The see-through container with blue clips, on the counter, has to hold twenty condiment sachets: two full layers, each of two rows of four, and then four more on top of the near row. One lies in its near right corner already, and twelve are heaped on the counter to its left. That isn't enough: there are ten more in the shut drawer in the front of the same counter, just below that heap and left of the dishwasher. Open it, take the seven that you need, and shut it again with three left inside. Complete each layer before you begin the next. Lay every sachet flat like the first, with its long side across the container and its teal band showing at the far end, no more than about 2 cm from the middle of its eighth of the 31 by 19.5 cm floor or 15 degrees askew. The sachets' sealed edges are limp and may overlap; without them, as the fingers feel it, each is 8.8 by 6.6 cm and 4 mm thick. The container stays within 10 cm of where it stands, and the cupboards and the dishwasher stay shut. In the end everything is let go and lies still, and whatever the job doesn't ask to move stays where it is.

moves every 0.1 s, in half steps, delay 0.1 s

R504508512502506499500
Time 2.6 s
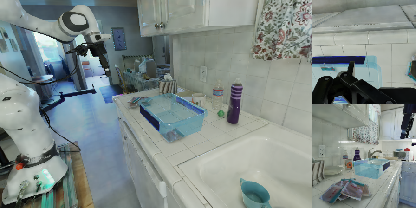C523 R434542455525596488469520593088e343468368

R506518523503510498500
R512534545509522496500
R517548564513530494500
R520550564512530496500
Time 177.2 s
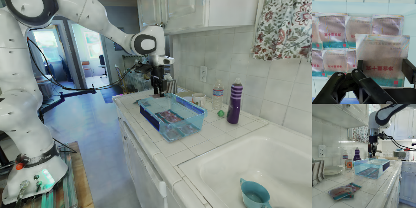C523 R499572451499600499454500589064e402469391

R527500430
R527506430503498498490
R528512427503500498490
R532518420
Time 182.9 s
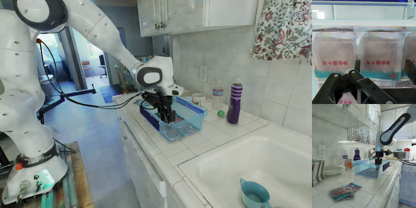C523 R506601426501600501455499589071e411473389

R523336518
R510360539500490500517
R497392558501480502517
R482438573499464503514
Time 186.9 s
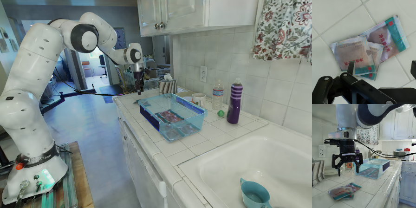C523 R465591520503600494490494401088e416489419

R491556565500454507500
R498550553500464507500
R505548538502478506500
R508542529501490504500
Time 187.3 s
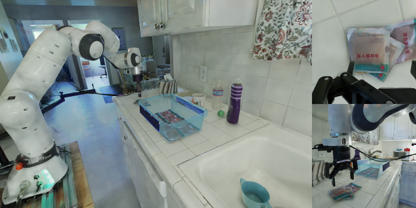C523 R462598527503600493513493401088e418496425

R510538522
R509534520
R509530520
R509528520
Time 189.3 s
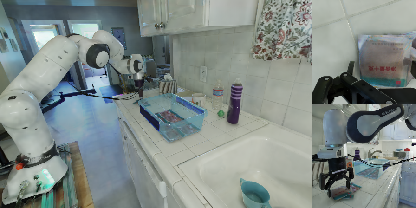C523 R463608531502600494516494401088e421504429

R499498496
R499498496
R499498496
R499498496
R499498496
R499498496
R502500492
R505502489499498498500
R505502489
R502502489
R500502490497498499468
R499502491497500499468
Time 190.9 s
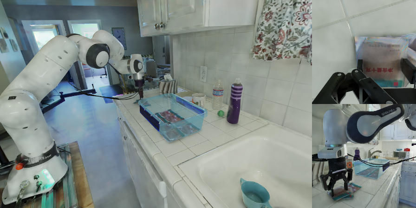C523 R464608531502600494517493402064e421504429

R499502491498500501492
R499502491498500501492
R497502492
R497500492
R498500494
R498500494
R498488497
R496476498
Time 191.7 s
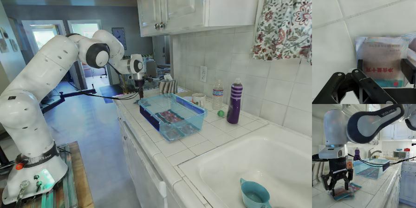C523 R464608530502600493517492402064e421503428

R491446487502508499490
R484418480504514499490
R472396466507524500490
R463384453507530500490
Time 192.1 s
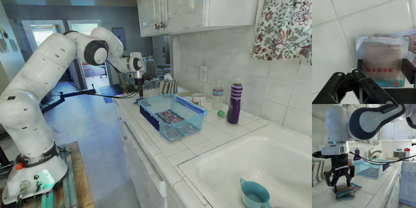C523 R464603527503600492514492401064e420500426

R464400455507528500490
R467422462506524501490
R474452479506516501490
R479476495506512501490
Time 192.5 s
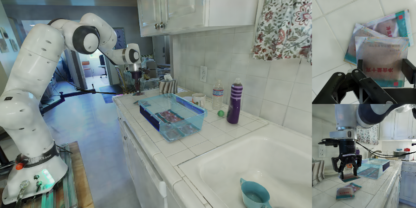C523 R461590519502600493504493400064e416489418

R484488509506508501490
R488492518506506501490
R492490523508506502490
R494486526508506502490
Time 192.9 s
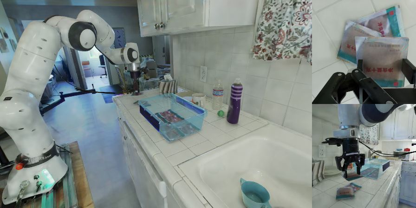C523 R459589517502600492502492400064e415486416

R495486525508504502490
R498488518506504501490
R501492512
R503496508
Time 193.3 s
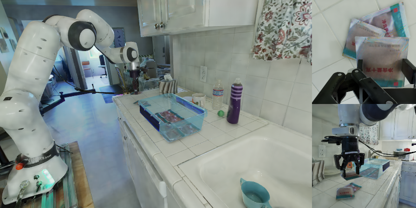C523 R458588519502600494500495400064e414486416

R503500505
R502502503
R502502503
R501504504
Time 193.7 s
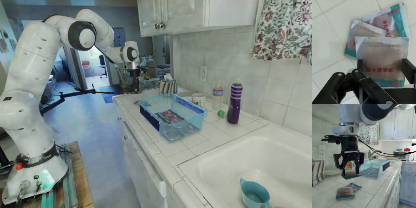C523 R459587519502600495499495400064e414486416

R499504503
R499504503
R499504503
R499504503
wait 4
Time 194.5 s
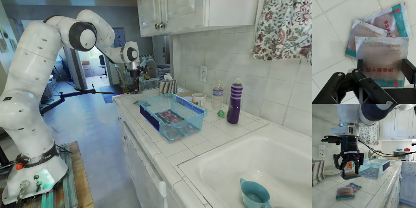C523 R459587520501600495499495400064e415486417

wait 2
R503496493499504498490
R505494487499510498490
R515486473499526498490
R522478458501540497490
R530470445501550497490
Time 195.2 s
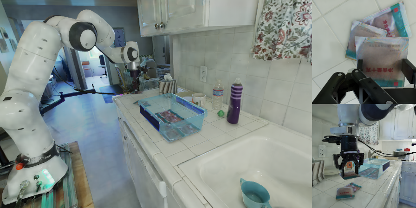C523 R459587520501600496492496400064e415486416

R531466435499554496490
R526464426499556496490
R521466422499556496490
R520466420498558494490
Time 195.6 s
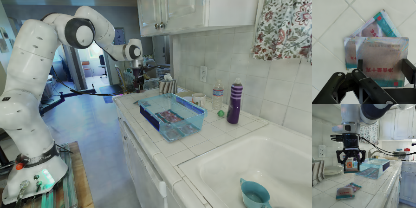C523 R465583514500600497466497406064e414484413

R520468420498558494490
R520468423498558494490
R520470423499558496490
R521472422499558496490
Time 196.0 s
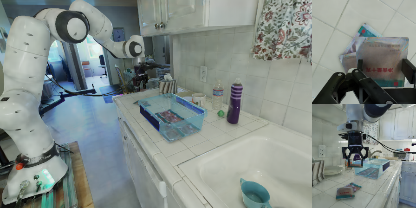C523 R469579507500600497441497420064e411480409

R521472422499558496490
R520476420499558496490
R520478420499558496490
R520480420499558496490
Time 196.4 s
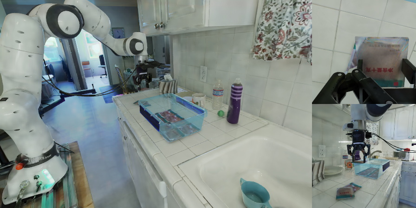C523 R474575499499600497420498440064e409476405

R521482422499558496490
R521486422501558494490
R521488422501560494490
R521492422501560494490
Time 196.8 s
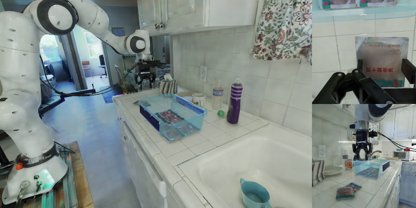C523 R478573490499600497406498465064e407474402

R523496424501560494490
R524498425501558494490
R522498426501558494490
R522498426501558494490
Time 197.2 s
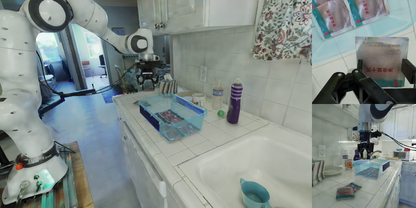C523 R483572482499600497400499494064e405472399

R522498426501558494490
R522498426502558496490
R522498426502558496490
R521500425502560496490
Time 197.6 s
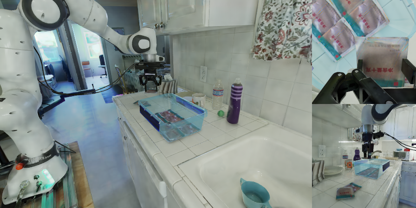C523 R488572473499600498403499523064e404471397

R521500425501560494490
R520500428501558494490
R519498429501558494490
R519498429502558496490
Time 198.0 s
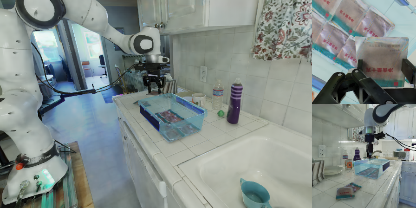C523 R493573465499600498413500550064e404470394

R519498429502558496490
R519500429502560496490
R519504429501560497490
R514512429501558497490
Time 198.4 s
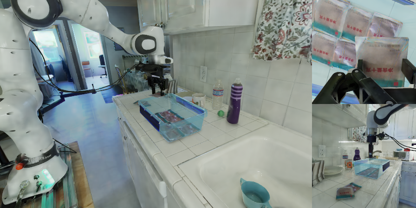C523 R497573456499600499431500573064e404470393

R511520432501558497490
R503544437502542496490
R495566443501528497490
R488584448501516497490
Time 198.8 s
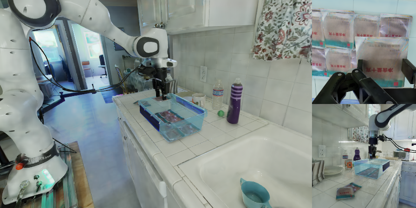C523 R501576449499600499451500587064e404470391

R482594459501510497490
R480596468501506497490
R480590475
R482576478
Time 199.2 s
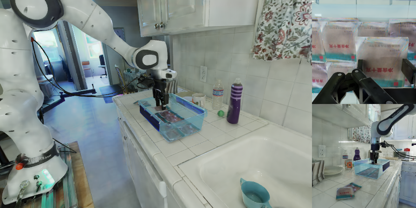C523 R499589444499600500455499589064e406471391

R486550480
R491540480
R494534480
R494532480
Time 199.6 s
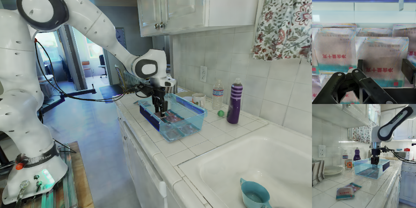C523 R498598444498600501456499590064e409472392

R494532480
R494530480
R495528482
R495526482
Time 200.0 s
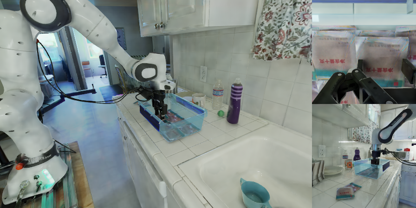C523 R497602444498600501456498590064e411473393

R496524481
R496522481
R496516481
R496510481
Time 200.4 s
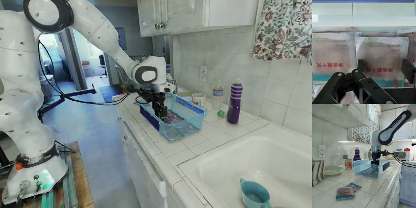C523 R497605444498600501456498590064e412474393

R496506481
R496504481
R496502481
R495498486
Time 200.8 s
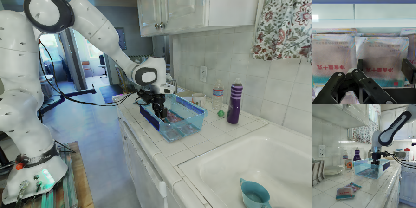C523 R497606443499600501456499590064e412474393

R496494491
R495492496
R496492498
R497496499
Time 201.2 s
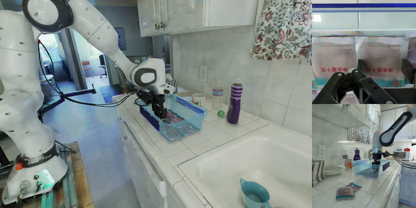C523 R497606441500600500456500590064e412474393

hold
hold
hold
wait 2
R503502501500500500514
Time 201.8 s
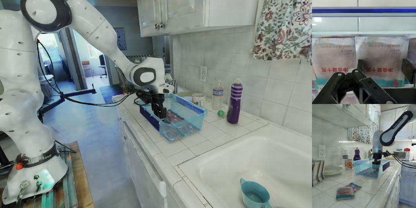C523 R496606441500600500456500590064e411473393

R503502501500500500508
R503502501500500500508
hold
hold
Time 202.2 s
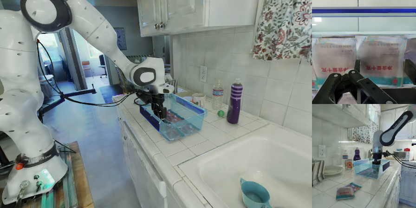C523 R496606441500600500456500590071e411473393

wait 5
R504484502
R505468504
R512424506
R514382510
R515348514
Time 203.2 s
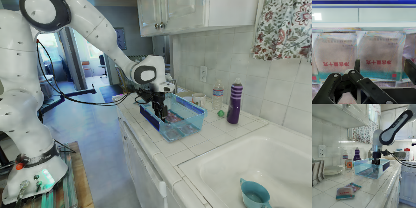C523 R498602442501600500456501590072e410473392

R512332521
R496354539501490504516
R480384555502478506516
R467428569500464507513
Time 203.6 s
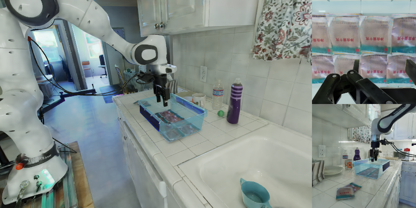C523 R502580445503600499455503589079e403469391

R461460573500452507500
R458482573500446507500
R457492568498444508500
R459494567498442508500
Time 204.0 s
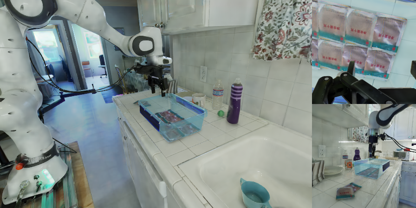C523 R497573455503600499437503578088e401468392

R465496568497442507500
R467496569497440507500
R467496569496440505500
R467496569496440505500
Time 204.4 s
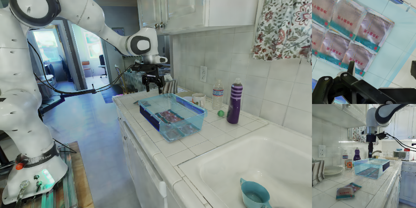C523 R491573466503600499418503557088e401469394

R467496569496440505500
R467496569497440507500
R469496568497440507500
R469498568497440507500
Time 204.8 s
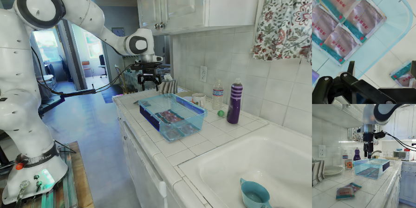C523 R485573476503600498405503532088e402470397

R470498569496440505500
R468502570496440505500
R468506570495440506500
R470512569496442508500
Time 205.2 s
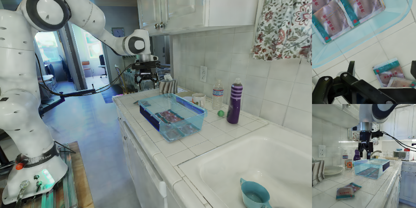C523 R480573486503600498400503503088e403472400

R472518568496442508500
R473524567497442507500
R474530564497440507500
R474534564497440507500
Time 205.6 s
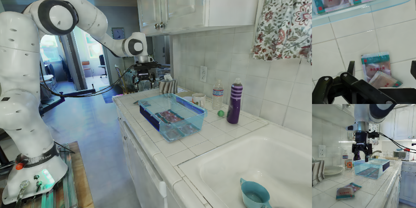C523 R475576496503600496403502475088e406475405

R476536563497440507500
R477538565497440507500
R478540564497442507500
R478540564497442507500
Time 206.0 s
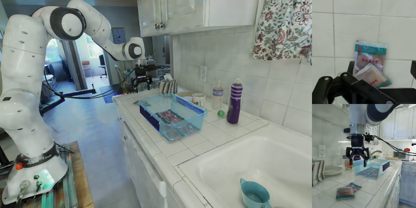C523 R471583504503600495414500449088e410479409

R478540564498442508500
R478540566498442508500
R478540566498440508500
R478540566498440508500
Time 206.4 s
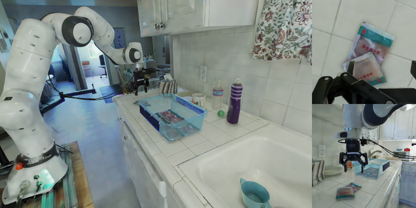C523 R467590512504600494432498427088e413484415

R477540565498442508500
R481544560498446508500
R485546552498452508500
R490540541498462508500
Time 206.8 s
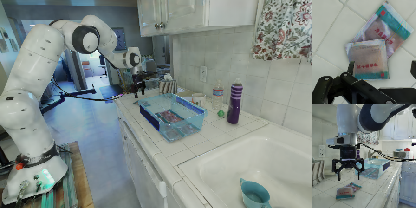C523 R463597520504600494455496411088e416490420

R496536529500474507500
R499530520501484504500
R503524515501490504500
R503520515502494503500
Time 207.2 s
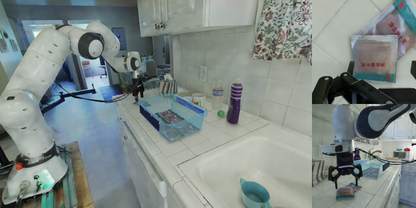C523 R461604523504600493466494406088e418495423

R503516515503496505500
R503514515503496505500
R503514515503496505500
R503514515
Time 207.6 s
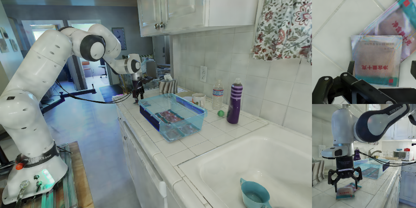C523 R461607523503600492466494406088e419497424

R502512513
R504506512
R504500512
R504496512
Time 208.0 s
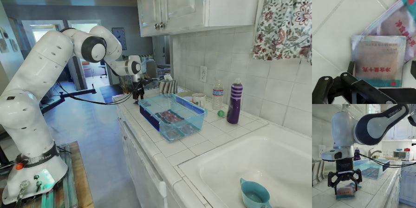C523 R461609523503600492467494406088e420498425

R504494512
R502496510
R500498507
R498500504
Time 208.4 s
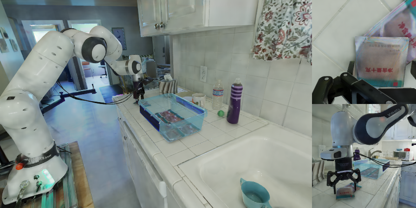C523 R462609524503600493468495405088e420498425

R497502502
R496500501
R496500498
R498498497
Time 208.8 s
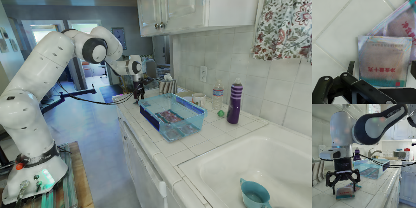C523 R462609525502600494468495405088e421499425

R498498497
R498498497
R498498497
R497498495
R498498497
R498500497
R498500497
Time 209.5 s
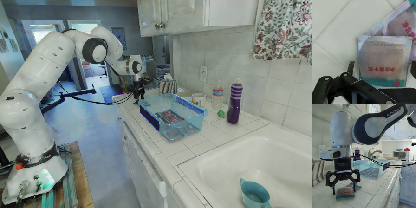C523 R461609525501600494468495405088e421499425

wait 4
R499500496499500498500
R500500493
R500500493
R501500494
R501500494498500497468
R501500494498500497468
R501500494498500497470
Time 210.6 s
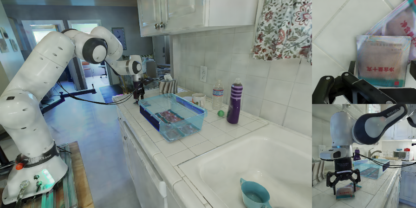C523 R461609525501600494468494405080e421499425

R501500494498500497480
R502500496498500497490
R502500496498500497491
R502500496498500497491
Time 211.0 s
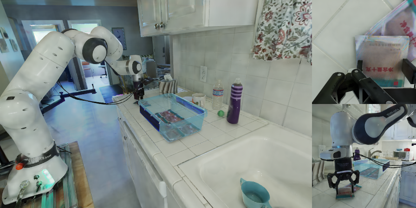C523 R461609525501600493468494405065e421499425

R502500496498500497491
hold
hold
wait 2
R502490496
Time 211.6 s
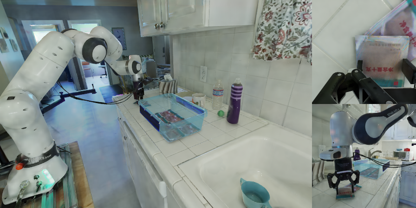C523 R461609524502600493468494405065e420499425

R501478497
R499446488503508501490
R497418482504514499490
R493396469506522501490
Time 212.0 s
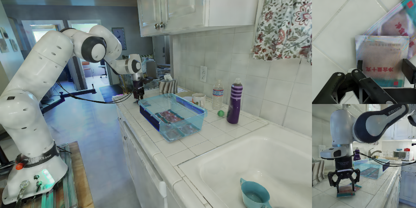C523 R462606523504600492467493406065e419497424

R485384457508528504490
R480402460507526507490
R479426466507520507490
R479460480505512507490
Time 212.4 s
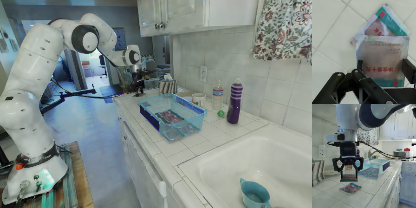C523 R463591518505600493455496411065e415488418

R478484493505506507490
R480496502506504508490
R481500508506502508490
R485496510506502508490
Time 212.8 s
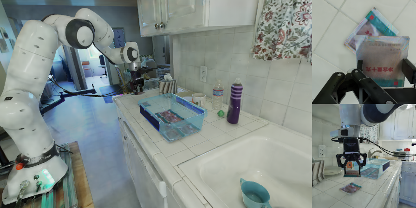C523 R462588515505600492452495412065e413485416

R487494514507502507490
R491494511507502507490
R495496511505500504490
R500498507
